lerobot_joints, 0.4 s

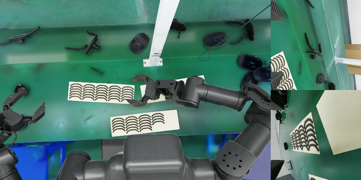R joints -55 -52 85 -119 117 -24 -5, 334 68 71, 13 86 -50, -96 24 16, 107. L joints 47 31 68 -127 34 37 -61, 305 470 195, 75 -40 -53, -46 -89 0, 108. Camera 158 34 1113, 17 -1 -99, -4 -100 0
{"right_j1.pos": -55.3, "right_j2.pos": -52.2, "right_j3.pos": 84.8, "right_j4.pos": -119.0, "right_j5.pos": 116.9, "right_j6.pos": -23.7, "right_j7.pos": -4.9, "right_grip.pos": 100, "left_j1.pos": 46.6, "left_j2.pos": 30.5, "left_j3.pos": 67.5, "left_j4.pos": -127.4, "left_j5.pos": 34.2, "left_j6.pos": 37.2, "left_j7.pos": -61.4, "left_grip.pos": 100}

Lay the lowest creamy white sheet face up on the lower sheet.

{"right_j1.pos": -44.1, "right_j2.pos": -59.3, "right_j3.pos": 77.2, "right_j4.pos": -119.3, "right_j5.pos": 82.2, "right_j6.pos": -13.0, "right_j7.pos": 6.7, "right_grip.pos": 100, "left_j1.pos": 44.2, "left_j2.pos": 35.0, "left_j3.pos": 52.4, "left_j4.pos": -133.1, "left_j5.pos": 31.9, "left_j6.pos": 34.4, "left_j7.pos": -57.0, "left_grip.pos": 100}
